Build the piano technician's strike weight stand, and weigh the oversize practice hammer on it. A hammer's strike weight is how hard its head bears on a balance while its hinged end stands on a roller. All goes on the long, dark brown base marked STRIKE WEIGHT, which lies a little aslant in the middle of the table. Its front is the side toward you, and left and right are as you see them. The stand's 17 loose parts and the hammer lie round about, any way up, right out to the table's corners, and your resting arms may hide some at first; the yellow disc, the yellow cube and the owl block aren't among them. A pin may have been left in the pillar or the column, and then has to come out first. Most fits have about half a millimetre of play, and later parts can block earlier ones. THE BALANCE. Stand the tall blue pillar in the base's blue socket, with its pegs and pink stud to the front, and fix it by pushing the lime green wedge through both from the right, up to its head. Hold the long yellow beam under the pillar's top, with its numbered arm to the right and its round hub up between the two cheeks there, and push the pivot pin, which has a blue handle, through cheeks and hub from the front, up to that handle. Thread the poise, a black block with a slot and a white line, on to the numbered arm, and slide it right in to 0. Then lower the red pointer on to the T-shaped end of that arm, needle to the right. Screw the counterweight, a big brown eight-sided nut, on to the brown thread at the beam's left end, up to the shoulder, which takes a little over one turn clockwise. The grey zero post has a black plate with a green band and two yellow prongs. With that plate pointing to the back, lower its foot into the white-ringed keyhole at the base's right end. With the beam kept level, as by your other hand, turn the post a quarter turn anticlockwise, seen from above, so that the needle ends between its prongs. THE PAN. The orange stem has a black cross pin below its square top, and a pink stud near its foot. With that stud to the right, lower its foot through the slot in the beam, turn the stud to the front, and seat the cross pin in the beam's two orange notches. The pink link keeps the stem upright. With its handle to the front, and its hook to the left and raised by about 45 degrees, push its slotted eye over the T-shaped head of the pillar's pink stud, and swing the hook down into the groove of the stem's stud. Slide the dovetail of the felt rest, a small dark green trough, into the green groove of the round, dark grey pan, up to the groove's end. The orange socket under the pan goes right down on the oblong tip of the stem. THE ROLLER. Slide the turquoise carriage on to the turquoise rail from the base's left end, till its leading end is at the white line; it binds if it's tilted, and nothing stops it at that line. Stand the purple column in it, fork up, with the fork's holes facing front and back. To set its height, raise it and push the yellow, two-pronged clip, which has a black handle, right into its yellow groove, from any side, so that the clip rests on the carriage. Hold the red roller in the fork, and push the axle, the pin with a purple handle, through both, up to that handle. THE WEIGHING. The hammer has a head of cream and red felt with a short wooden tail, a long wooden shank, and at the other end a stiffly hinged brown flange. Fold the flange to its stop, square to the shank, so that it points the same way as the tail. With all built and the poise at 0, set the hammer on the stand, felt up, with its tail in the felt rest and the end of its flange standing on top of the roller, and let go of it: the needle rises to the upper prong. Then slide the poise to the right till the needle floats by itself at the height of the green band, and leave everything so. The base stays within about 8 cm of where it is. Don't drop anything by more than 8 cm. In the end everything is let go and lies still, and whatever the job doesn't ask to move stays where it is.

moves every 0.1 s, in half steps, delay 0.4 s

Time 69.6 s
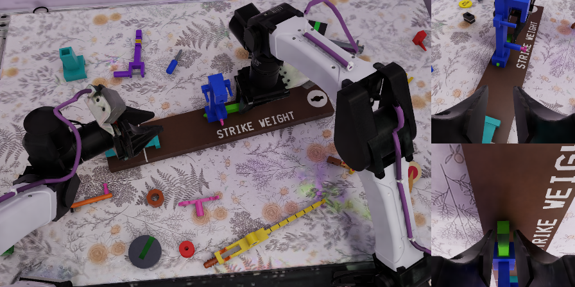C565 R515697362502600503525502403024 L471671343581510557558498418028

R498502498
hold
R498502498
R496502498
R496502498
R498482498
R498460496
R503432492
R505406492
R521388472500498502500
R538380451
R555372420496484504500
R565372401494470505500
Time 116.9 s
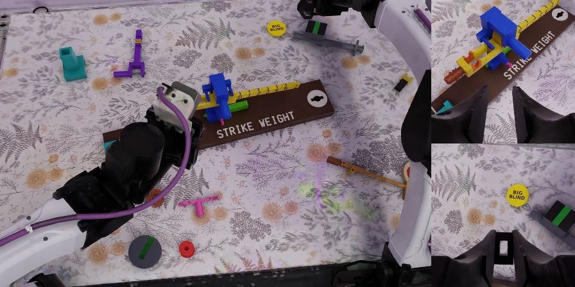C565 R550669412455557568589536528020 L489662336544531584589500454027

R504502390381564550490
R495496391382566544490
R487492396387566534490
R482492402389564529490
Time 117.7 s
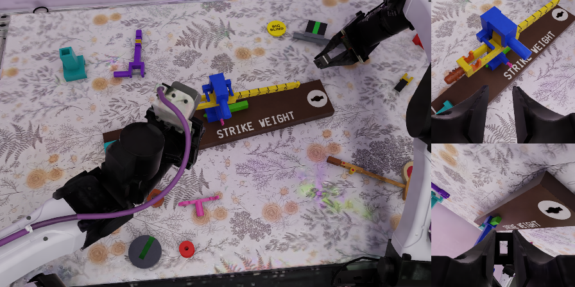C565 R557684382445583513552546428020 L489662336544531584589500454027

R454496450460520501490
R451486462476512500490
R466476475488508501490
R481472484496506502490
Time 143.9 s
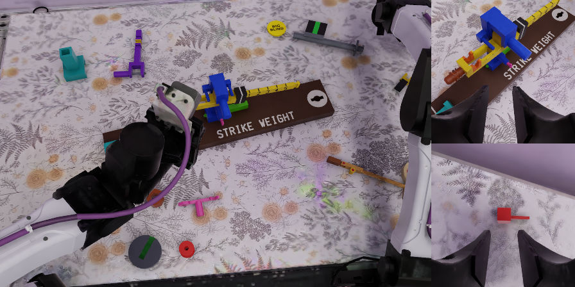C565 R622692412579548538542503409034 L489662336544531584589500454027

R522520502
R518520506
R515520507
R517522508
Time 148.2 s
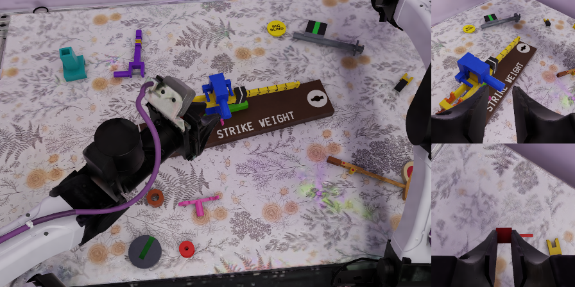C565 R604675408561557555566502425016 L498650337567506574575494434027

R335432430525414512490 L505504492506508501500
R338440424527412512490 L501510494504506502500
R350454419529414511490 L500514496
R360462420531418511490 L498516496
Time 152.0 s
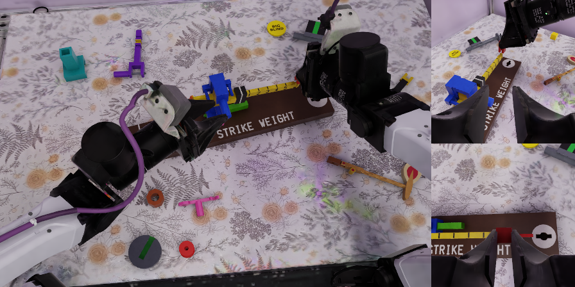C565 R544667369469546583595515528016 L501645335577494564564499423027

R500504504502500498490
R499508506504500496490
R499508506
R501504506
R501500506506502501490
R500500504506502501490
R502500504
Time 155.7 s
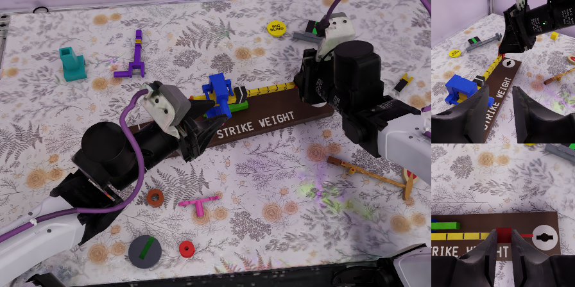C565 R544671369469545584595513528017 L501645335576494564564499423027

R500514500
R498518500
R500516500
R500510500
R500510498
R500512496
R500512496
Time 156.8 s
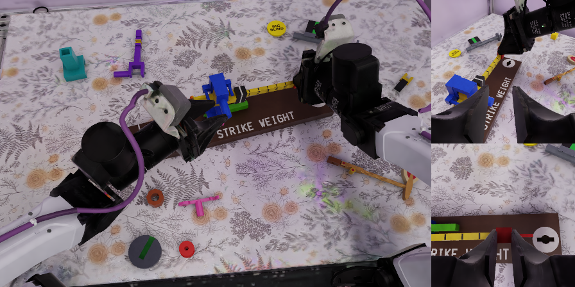C565 R543672370469544584595513528017 L501645335576494564564499423027

R500510496
R500510496
R500510496
R500510496
R500506498498500500490
R500500502500500500490
R500500502500500500514
R500502500500500500513
R500500500500500500512
R498500498
R498500496
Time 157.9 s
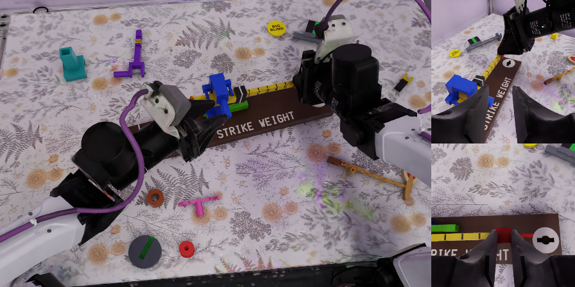C565 R543673370469544585595513528017 L501645335576494564564499423027

R498500496
R498500496
R498500496
R498500496
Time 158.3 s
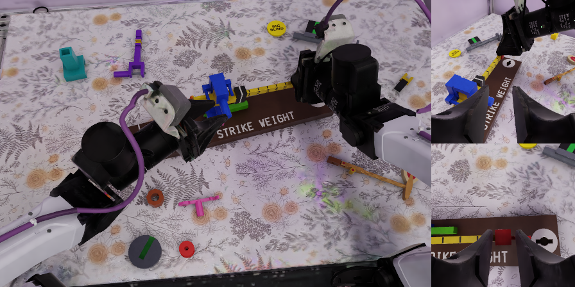C565 R544673370470543585595513527028 L501645335576494564564499423027

R498500496
R498500496
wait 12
R505492484 L490504495495498506500
R511484469 L481508488493496511500
R518472449 L473520484486494521506
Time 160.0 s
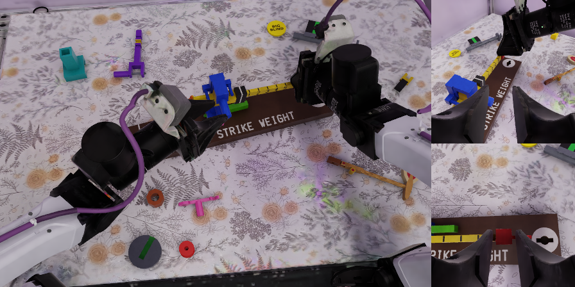C565 R543673370470543585595513527028 L501645335576494564564499423027

R525460442 L469524481484494527506
R526436456512500501500 L469540485479494534512
R525424470518498500500 L471548487477496538508
R526422478518494498500 L473548488476496540510
R528422478518490496500 L471544485478498542505
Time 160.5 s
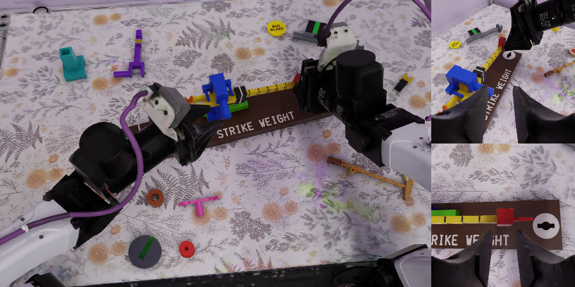C565 R545673363468549581595514529028 L499648333576501565565499424030

R534412477523486494500 L467544483478500544508
R534394477527484492500 L466546481476500546505
R528384476531482493500 L462550477474502550500
R524380476533480491500 L460556474471504552500
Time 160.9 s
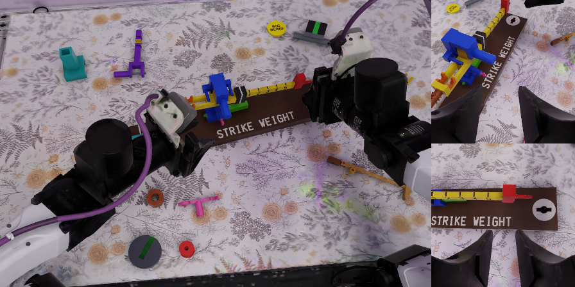C565 R547666355465548581594514532028 L494658330572524565567501426042

R517396483531482493500 L458560470469506554500
R515414487529486492500 L455560466469508556500
R510434503525492494500 L455550464469510554500
R507446513522496496500 L457542466472512550500
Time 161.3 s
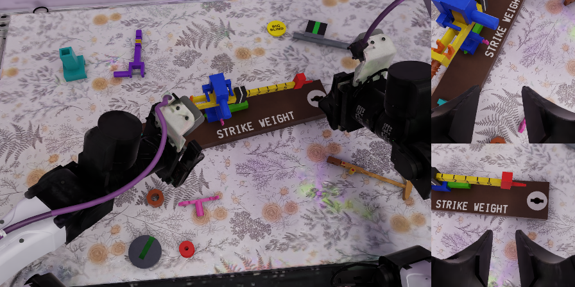C565 R552657347460546579591511540028 L488666327564547561566506425048

R506446523522500498500 L459534466472512548500
R506444527524502498500 L459530466472514544500
R508442529524504498500 L461522468474514542500
R507440531524504498500 L462518471474514540500
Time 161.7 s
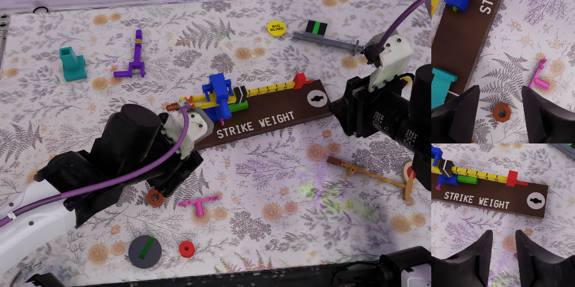C565 R554652342455544578588508547028 L481676322551571550562510422048

R508444529524504500500 L464514473474514540500
R506460525520504500500 L466512475475514538500
R504476518514504501500 L468512475473516538500
R501486512508502501500 L468510477473516538500
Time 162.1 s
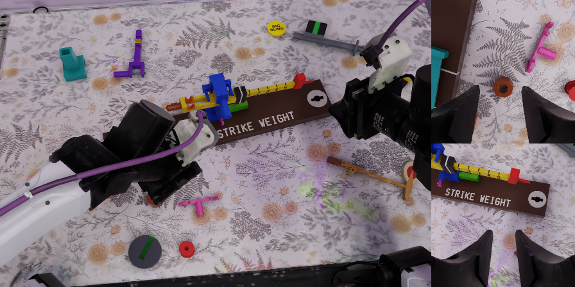C565 R554651342454544577587507549028 L475682317536586536556511418048

R501492508 L471512481471518538500
R501498506 L473516484470518540500
L481532490473518534500
L488544497475516528500
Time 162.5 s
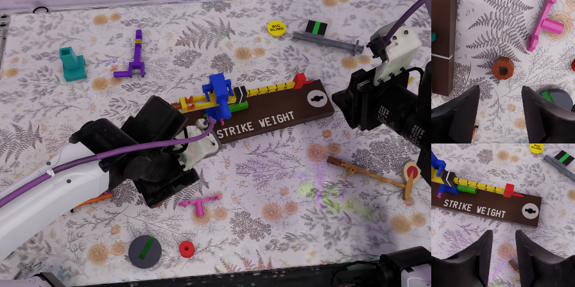C565 R554645345454538580587503549028 L470686314522595523550509414048

L494544499484512519500
L498536502491508511500
L504514504498506504500
L504504504
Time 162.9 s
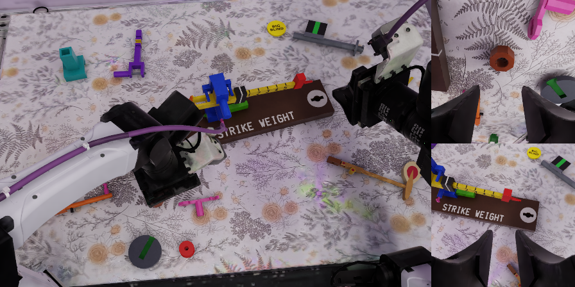C565 R554644346454536581588502548028 L467691313506599509542505410048

hold
hold
L498502496
L498502496
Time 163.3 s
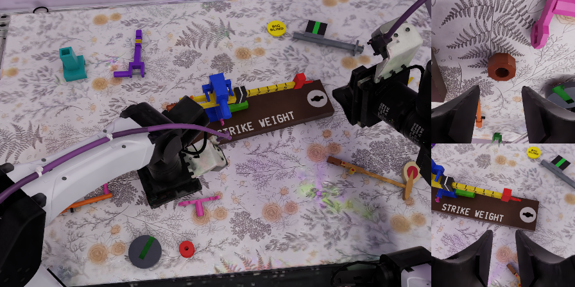C565 R554645346454536581588502548028 L466696313501600504540503408048

L498502496
L498500496
L498498496
L498496496
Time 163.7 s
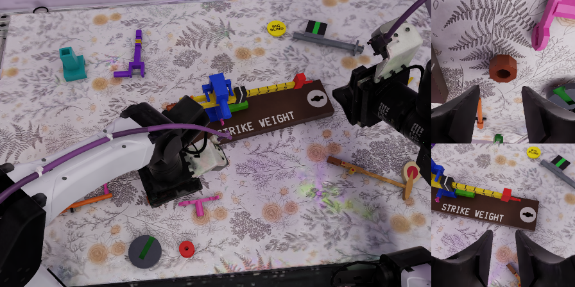C565 R554645346454536581588502548028 L467697314502600504539503408048

L500496498
L500496500
L502496500
L502496502
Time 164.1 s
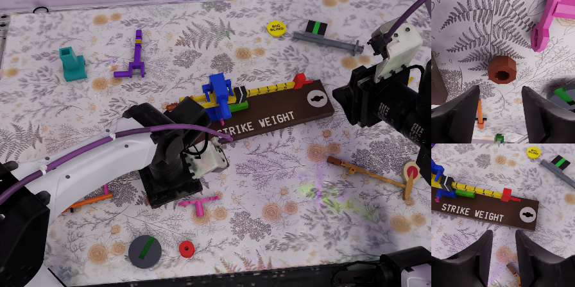C565 R554645346455536581588502548028 L466697313501600503538503408048

L504496504
L502510504
L500522502
L498528500502498500500
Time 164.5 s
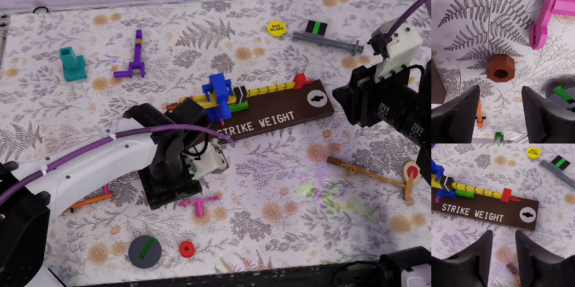C565 R554645346455536581588502548028 L466697313500600502538502407048

L498536500
L494538495
L495540494
L495536494
L495532494
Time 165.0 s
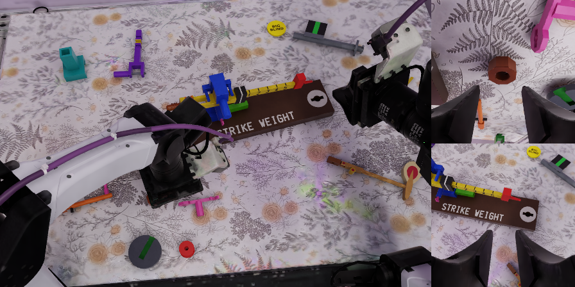C565 R554645346455536581588502548028 L467698314501600504538503407048

L495530494
L495530492
L495530492
L493528491
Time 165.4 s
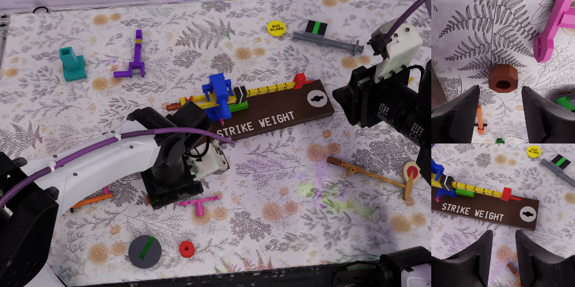C565 R554645346455537581588502548028 L467701314500600504538503407048

L493522491
L493520491
L493518489
L491518489
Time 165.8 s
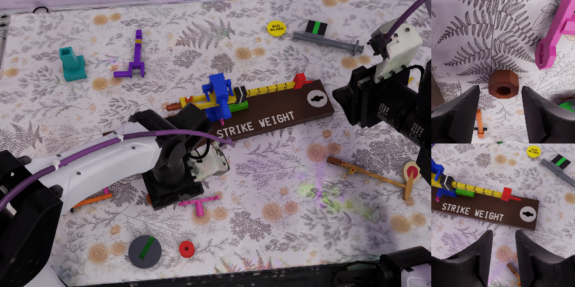C565 R554645346455537581588502548028 L467703314501600504538504407048

L493514491
L496508496498498500460
L500504500500498498460
L500502500500498498463
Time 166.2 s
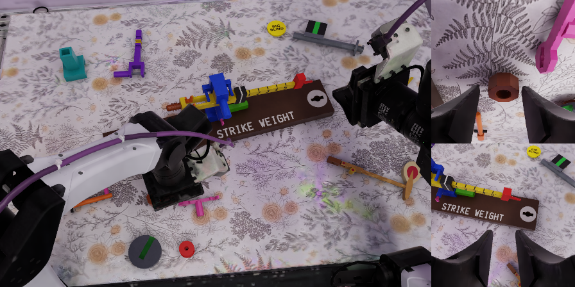C565 R554645346455537581588502548028 L467704314501600504538503407048

L500502500500498500466
L500502500500498500466
L500502500500498498466
hold
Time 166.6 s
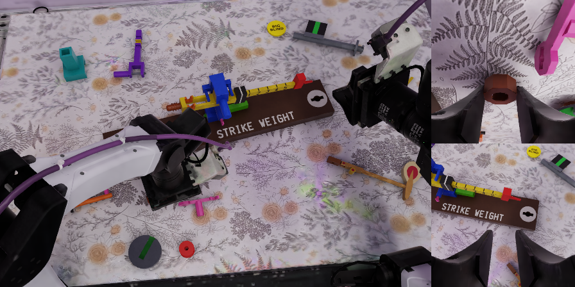C565 R554645346455537581588502548028 L466705313500600503538503407034

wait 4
L502482498
L500462496
L500444496498498498490
L498424496498496496490
L502404496501492492490
L508390501503488488490
L506382497503482484490
L503382492500478482490
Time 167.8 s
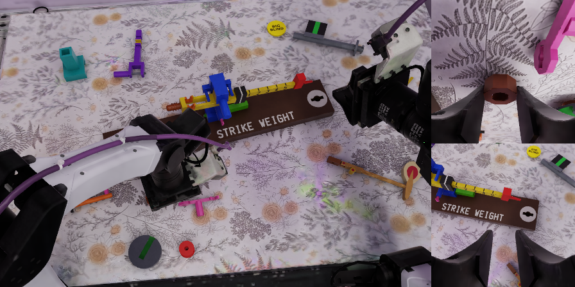C565 R554645346455537581588502548028 L465705312499600502538502408034

L499378484496470478490
L500372478494462471490
L504364474493450463490
L507358468492440455490
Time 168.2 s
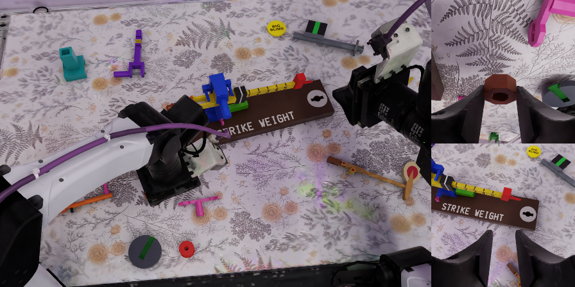C565 R554645346455537581588502548028 L467694312503600503543502410034

L517352471487424443490
L524350474482414432490
L535354489477406420490
L544358502474404411490
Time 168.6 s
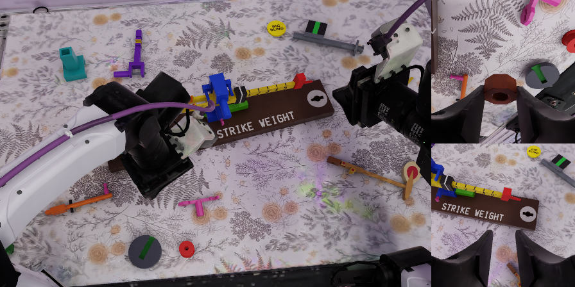C565 R554645346455537581588502548028 L466681311514599503560494420034

L550364526470406403490
L554368551471410397490
L546382576467420391490
L534396593465430389490
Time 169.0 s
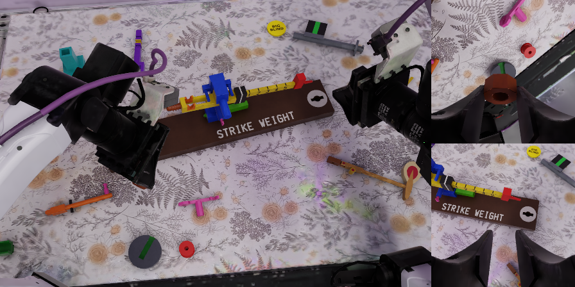C565 R554645346455536581588502548028 L467665309538592509583470454034

L515416610465444389490
L500428618471456389490
L488464613475474399490
L479494605478488408490
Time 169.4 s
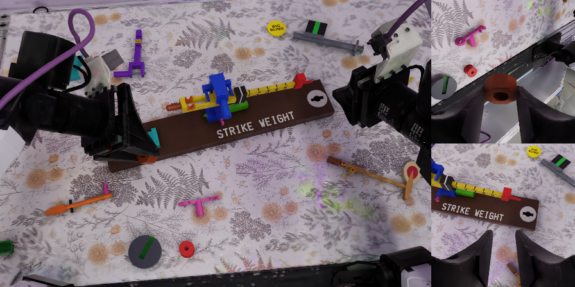C565 R554645346455536581588502548028 L472653317566572523573432504034

L481516581486502425490
L483528561495510437490
L495528536504514454490
L502528520509518465490
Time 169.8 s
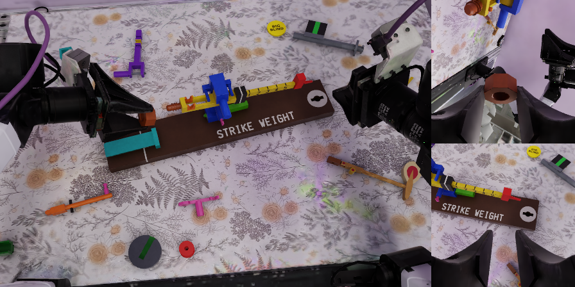C565 R554645346455536581588502548028 L471653335583544534529413540034

L513514507514516475490
L522504504516516481490
L528486502517512487490
L534472505519512492490
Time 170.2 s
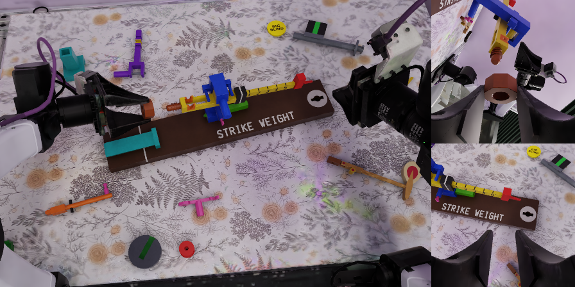C565 R554645346455536581588502548028 L469667344591525533503417555034

L526466502517510493490
L516468501514508495490
L506476503512506497490
L504480502510506497490
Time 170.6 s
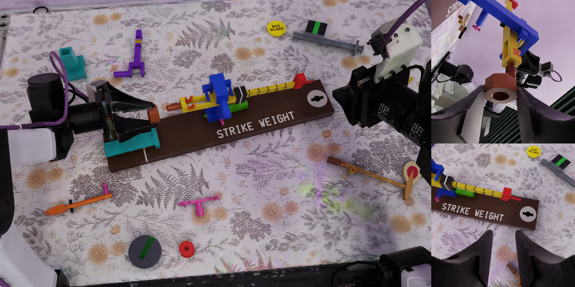C565 R554645346455536581588502548028 L471673346593519531498417556034

L504482500510506499490
L504482500510506499490
L504482500510506499490
L504482500508506499490
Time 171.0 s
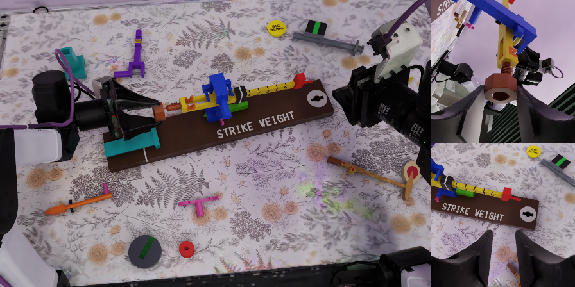C565 R554645346455536581588502548028 L473671346594516530498416554034

L502482502508504499490
L502484504508502499490
L499488506508500501490
L500492504
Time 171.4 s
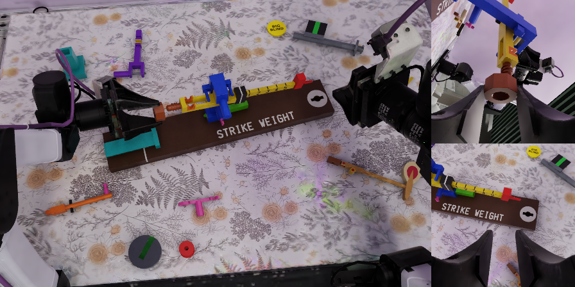C565 R554645346455536581588502548028 L473671345594516529498416554034

L500494502
hold
hold
hold
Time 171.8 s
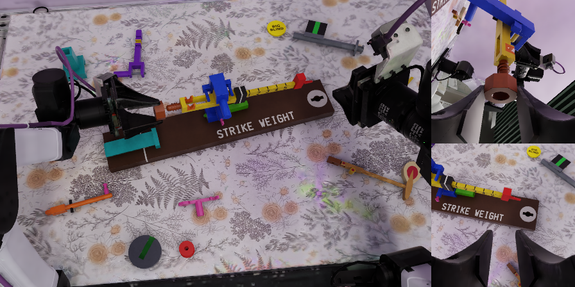C565 R554645346455536581588502548028 L473670346595514528498414552034

L502498500
L504496500500498502490
L504496500
L502496500
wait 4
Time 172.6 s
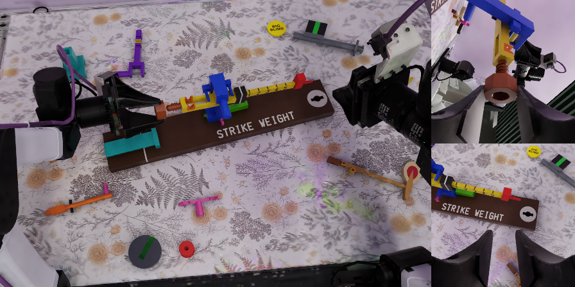C565 R554645346455536581588502548028 L474669345595514527499414551034

L500502504
L501502506
L502504504
L502504504
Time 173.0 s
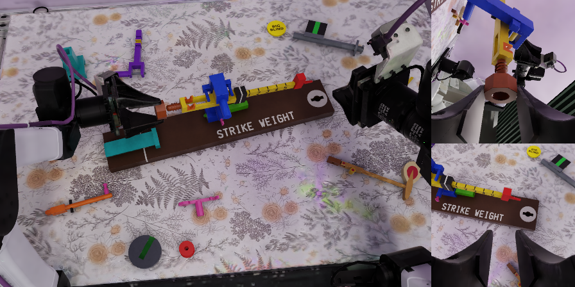C565 R554645346455536581588502548028 L474669345595514527499414550034

hold
hold
hold
L504502500
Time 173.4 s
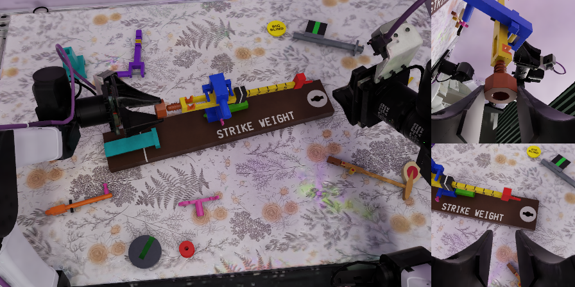C565 R554645346455536581588502548028 L474669346595515528499414551034

L508504501
L510504503
L510504503
L508502505
L507504507
L505504506
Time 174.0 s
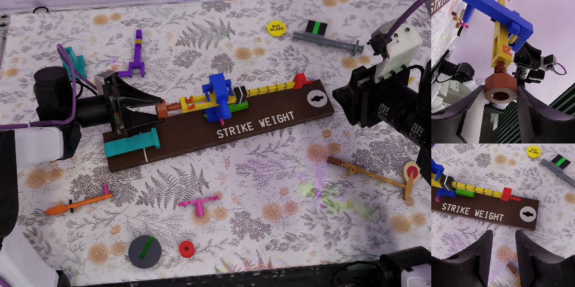C565 R554645346455536581588502548028 L475669346595515528499414551034

L503504506
L501504506
L499506506
L499506506
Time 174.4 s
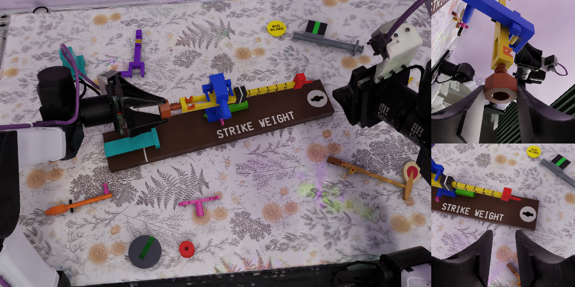C565 R554645346455536581588502548028 L476669346595516528499414550034

L500506504
L500506504
L500506504
L500506502
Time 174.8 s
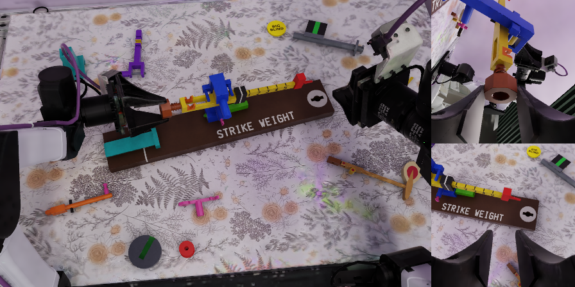C565 R554645346455536581588502548028 L477669346595516528499414550034

L500504500
hold
hold
hold
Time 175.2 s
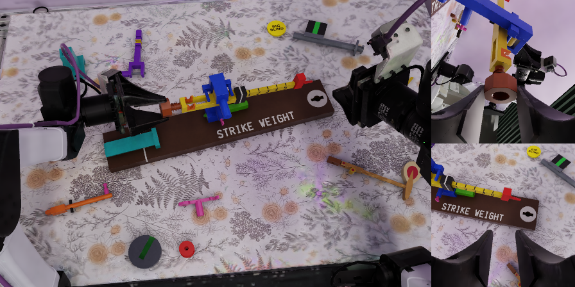C565 R554645346455536581588502548028 L477669347594515529499414550034

L500500500510500503490
L498498500520502506490
L502498500539504511490
L504496502555506517490
L504496500567508520490
L506496501570508522490
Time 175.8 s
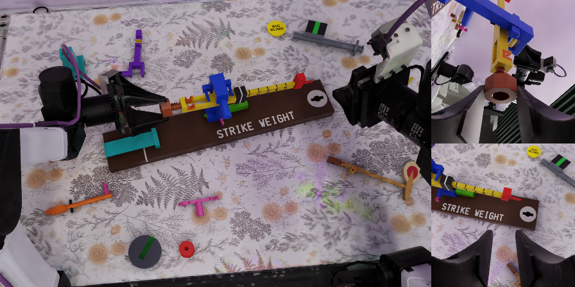C565 R554645346455536581588502548028 L477669347594515529499413550034

L506496499566506522490
L506496497562506521490
L506496497527502510490
L506494499492498499490
